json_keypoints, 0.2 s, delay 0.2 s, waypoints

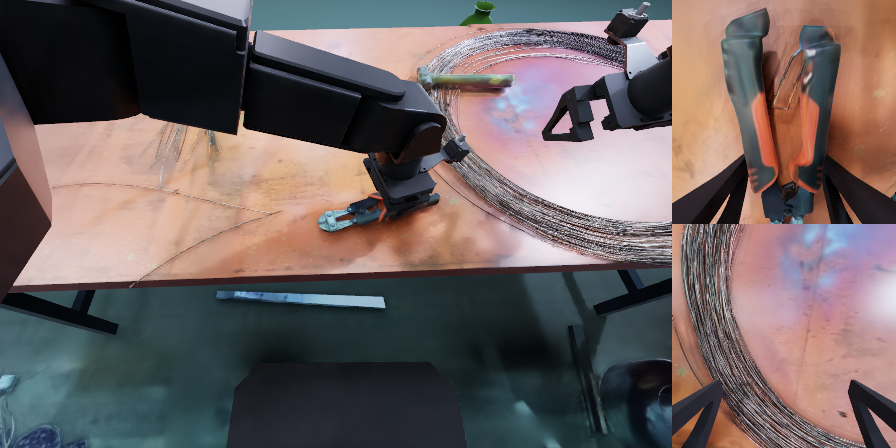R 560 -338 118, 40 9 -91, 22 -98 0, 99. L 499 -66 18, 0 0 -100, -95 -31 0, 54. Base. Camera 219 24 429, 50 0 -87, -1 -100 0
{"right": {"points": [512.3, -348.7, 227.6, 547.0, -279.7, 118.2, 572.7, -395.8, 117.7]}, "left": {"points": [500.0, -65.6, 137.6, 464.1, -77.0, 17.8, 534.8, -54.0, 17.5]}, "base": [0.0, 0.0, 0.000]}

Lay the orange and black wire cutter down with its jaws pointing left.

{"right": {"points": [512.0, -349.4, 227.3, 546.4, -279.3, 118.5, 572.8, -395.3, 117.1]}, "left": {"points": [500.6, -64.4, 137.6, 445.2, -83.1, 18.4, 553.3, -47.9, 16.9]}, "base": [0.0, 0.0, 0.001]}
